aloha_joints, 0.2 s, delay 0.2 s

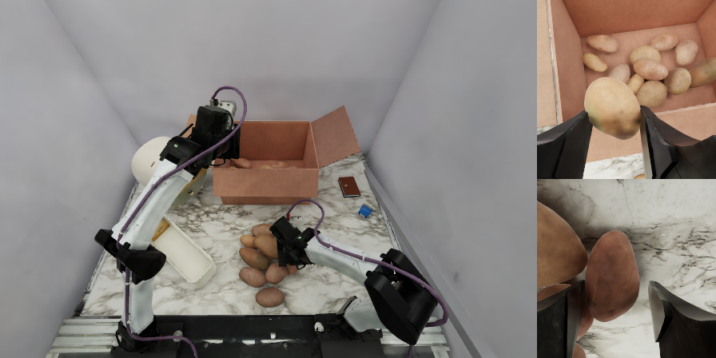R joints 40 84 43 -34 14 36, 208 -160 35, 35 -2 -94, 1 -100 3, 59. L joints -34 121 142 -53 -18 -14, 476 38 347, 84 -20 -50, -21 -98 4, 43. Camera -59 -59 851, 62 -3 -78, -5 -100 0
[-0.601, 2.104, 2.483, -0.932, -0.309, -0.248, 0.46, 0.695, 1.459, 0.754, -0.602, 0.250, 0.626, 0.64]

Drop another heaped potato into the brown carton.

[-0.565, 2.249, 2.426, -0.643, -0.338, -0.187, 0.00, 0.693, 1.490, 0.711, -0.493, 0.262, 0.632, 0.60]
